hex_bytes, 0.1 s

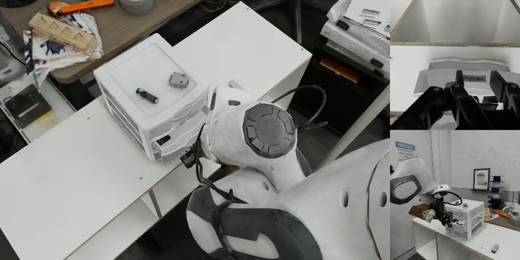R 13 683 316, -23 90 36, -77 6 -64, 40. Camera 786, 0 89 46, 100 0 0

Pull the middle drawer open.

8508007D9800800800FF8
